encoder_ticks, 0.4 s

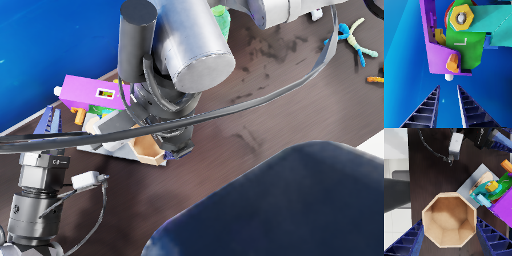R joints -100 -57 75 -113 -104 69 -104, 314 -25 265, -5 33 -94, 100 4 -4, 75. L joints -7 20 -8 -83 145 39 -57, 474 108 212, 73 -66 18, 10 -15 -98, 33. Camera 136 6 878, 25 -15 -96, -52 -85 0
913,1394,2905,760,860,2835,865,75,1972,2272,1954,1098,3695,2488,1404,33

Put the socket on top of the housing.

857,1459,2822,966,788,2979,769,34,1972,2272,1954,1098,3695,2488,1404,34
